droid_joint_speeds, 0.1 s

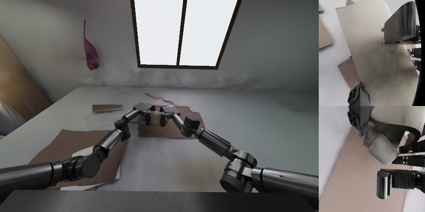R joints -58 112 -130 50 111 26 77, 639 -43 99, -1 25 -97, -98 21 7, 91, tips -59 -40 149, -93 -156 147, -53 -149 141, -6 -90 64. L joints -125 -108 -101 37 -84 -19 -61, 662 93 99, -14 -7 -99, 99 -3 -14, 115, tips -60 53 145, -93 189 127, -63 201 127, -11 105 33. Torso joints 47. Base. Camera 52 -1 696, 79 0 -61, 1 -100 1

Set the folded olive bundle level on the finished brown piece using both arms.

[0.00, 0.00, 0.00, 0.00, 0.00, 0.00, 0.00, 0.52, 0.000, 0.000, 0.000, 0.000, 0.000, 0.000, 0.000, 0.000, 0.000, 0.000, 0.000, 0.000, 0.00, 0.00, 0.00, 0.00, 0.00, 0.00, 0.01, 0.37, 0.000, 0.000, 0.000, 0.000, 0.000, 0.000, 0.000, 0.000, 0.000, 0.000, 0.000, 0.000, 0.000, 0.000, -0.050, 0.00]
